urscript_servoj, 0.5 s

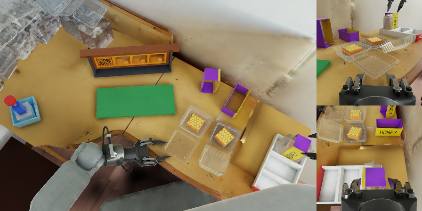R joints 18 -31 -85 98 38 1 -49, 226 -526 131, 37 36 -86, 71 -70 2, 67. L joints 35 -60 34 -70 -21 -16 45, 350 -85 12, -4 -94 -34, -100 4 0, 51. Camera 115 8 1083, 36 -9 -93, -25 -97 0
servoj([0.3183, -0.5446, -1.4771, 1.7172, 0.6664, 0.0148, -0.8612]) # right
rq_move(64) # right
servoj([0.6170, -1.0397, 0.5957, -1.2154, -0.3725, -0.2772, 0.7869]) # left
rq_move(109) # left

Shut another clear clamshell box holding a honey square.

servoj([0.2626, -0.6625, -1.2762, 1.7550, 0.6776, -0.0202, -1.0310]) # right
rq_move(66) # right
servoj([0.5916, -0.9881, 0.5490, -1.3911, -0.3989, -0.1183, 0.7980]) # left
